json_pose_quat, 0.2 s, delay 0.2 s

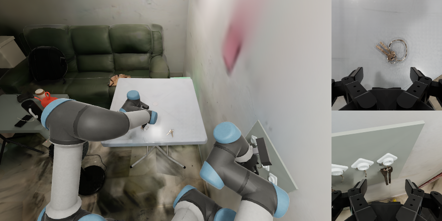R 169 -394 353, -15 -63 -76, -97 24 0, 70. L 658 154 65, 1 0 -100, -63 -78 -1, 85. Camera -65 -12 975, 68 -3 -73, -4 -100 1
{"right": {"position": [0.169, -0.394, 0.353], "rotation": [0.270, 0.579, -0.739, 0.212], "gripper": 0.070}, "left": {"position": [0.658, 0.154, 0.065], "rotation": [0.001, -0.942, 0.335, -0.007], "gripper": 0.085}}

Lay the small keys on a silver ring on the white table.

{"left": {"position": [0.657, 0.148, 0.051], "rotation": [-0.003, -0.985, 0.175, -0.002]}}
